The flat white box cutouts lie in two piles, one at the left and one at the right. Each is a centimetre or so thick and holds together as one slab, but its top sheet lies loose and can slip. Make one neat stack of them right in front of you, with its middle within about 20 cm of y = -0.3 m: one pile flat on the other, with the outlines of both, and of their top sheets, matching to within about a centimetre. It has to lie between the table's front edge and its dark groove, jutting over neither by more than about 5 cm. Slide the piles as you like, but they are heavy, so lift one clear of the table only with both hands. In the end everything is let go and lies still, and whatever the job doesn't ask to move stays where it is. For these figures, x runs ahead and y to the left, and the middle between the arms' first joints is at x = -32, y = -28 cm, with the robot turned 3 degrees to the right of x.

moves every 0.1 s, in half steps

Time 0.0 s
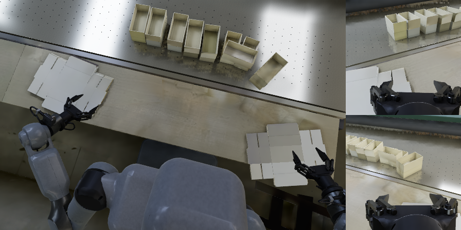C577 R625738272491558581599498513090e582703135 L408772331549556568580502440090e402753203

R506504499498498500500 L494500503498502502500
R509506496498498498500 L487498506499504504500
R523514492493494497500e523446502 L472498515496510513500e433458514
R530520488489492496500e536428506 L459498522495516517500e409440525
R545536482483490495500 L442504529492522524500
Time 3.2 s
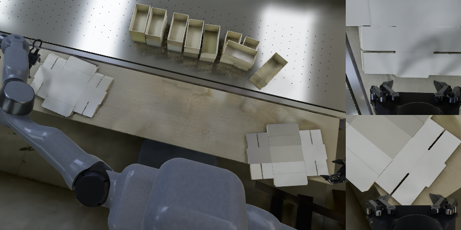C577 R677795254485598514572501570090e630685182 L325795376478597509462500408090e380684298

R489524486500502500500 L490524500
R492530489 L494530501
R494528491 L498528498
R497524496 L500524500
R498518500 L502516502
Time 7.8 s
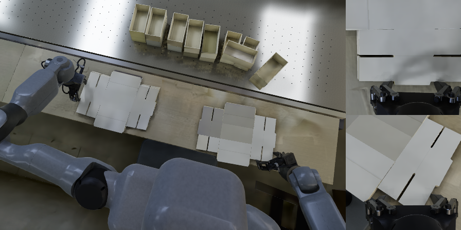C577 R607802270488594533592498539091e623681168 L388802348499600500474500403090e366681276

R426494552507496505500 L579498474
R430494551507496505500e527506548 L577498474499498496500
R438494548505496505500e527504550 L569498477
R445494543505496503500 L562498481
R456494536505496503500 L548500483500500498500
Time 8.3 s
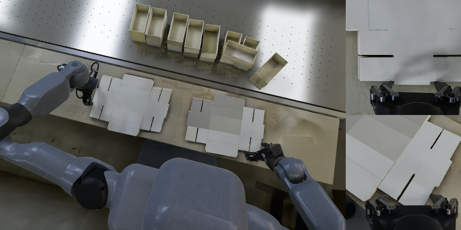C577 R595802280485592536592499539091e628683178 L404801343500600500476500403090e367680278

R461494529505496503500 L542500484
R473496521 L528500489498498498500
R479494516 L521500490
R488494502 L504500497
R494494491 L492500499
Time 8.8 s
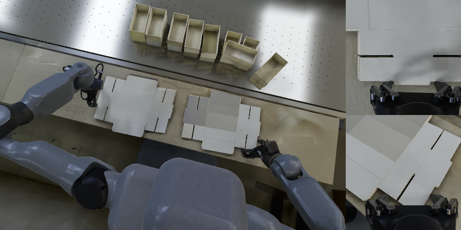C577 R591801283485591537591499541091e630684181 L408801341501600500477500403090e368680279

R496496491 L492498499
R497498494e500490502 L494498501
R496498499e501490506 L499498504
hold
hold
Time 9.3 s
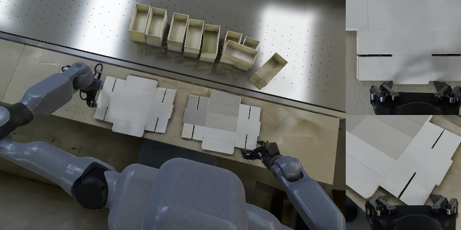C577 R591801282484591537591499541091e629683180 L407801341501600499477499403090e367680278

hold
hold
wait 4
R505492495500496502500 L498498500
R512486490501492504500 L498496498500498498500
R511464494503488508500 L498492498499494492500
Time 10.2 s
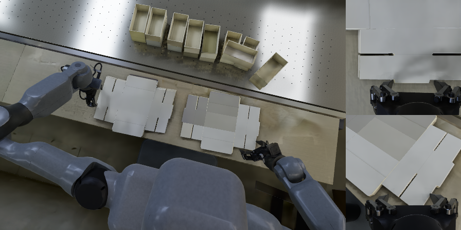C577 R589798281478590537589503546091e629682179 L407800341502600499478499402090e367681277

R509446496504484509500 L496490499498490490500
R470438514504480509500 L494484501498488486500
R432442531506478511500 L498478498497486482500
R390456542507472515500 L495476497496482480500
R376470545507472515500e534526577 L497474492494482479500
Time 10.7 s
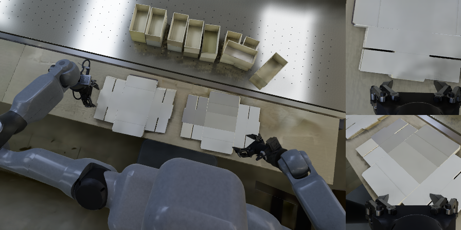C577 R573785286460585534577510563091e629684181 L407796339518598496490497401090e363685269

R366482547505474515500 L496476489494480479500
R363494543502476514500 L498480488496480478500
R363502541502480510500 L501484482496482478500
R361504541503486506500 L502484479496480478500
R357508540501490504500 L504488479496480478500
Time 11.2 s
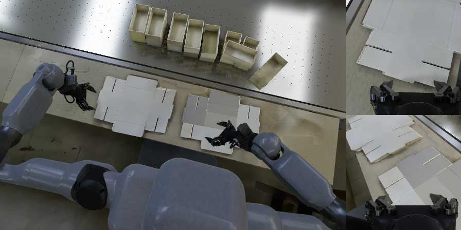C577 R540784298449580531566514574091e635694209 L407792334538593495507492401090e360694256

R354512536498494502500 L502492479496480478500
R354516535 L502494477494482479500
R351520531500494502500e458544672 L504496477494482479500
R366524524500494502500e448528662 L505500481496482480500
R384528519500494498500 L503504481497484482500
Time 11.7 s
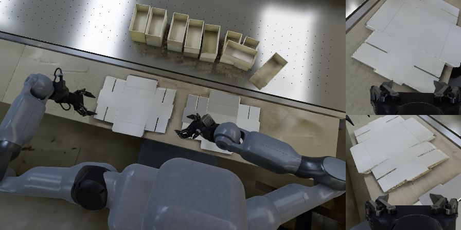C577 R506788307447580530565515574091e628706246 L409791328555584499521485403090e360701246

R407526515 L501504486498488486500e500504480
R421526504e447508589 L500506490498490488500e498494488
R451522501e463484566 L499508492497494492500
R478518500 L497506496497496496500
R494512503 L497506496
